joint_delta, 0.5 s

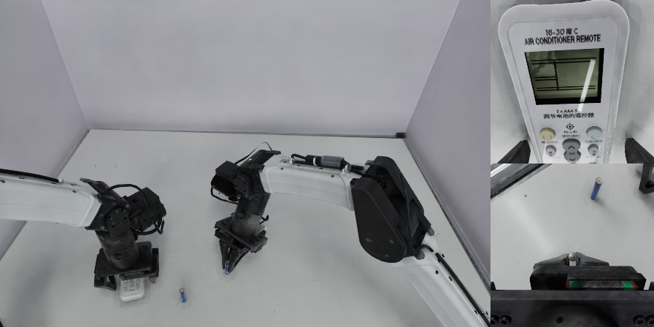R joints 52 143 121 -68 -29 89, 227 32 36, -39 30 -87, 60 80 1, 9. L joints -40 94 48 -44 0 -53, 194 238 18, -1 1 -100, 21 -98 -1, 76. Camera -165 1 671, 76 0 -66, 1 -100 2

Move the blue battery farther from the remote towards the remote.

R500518486519501499493 L500500500500500500501
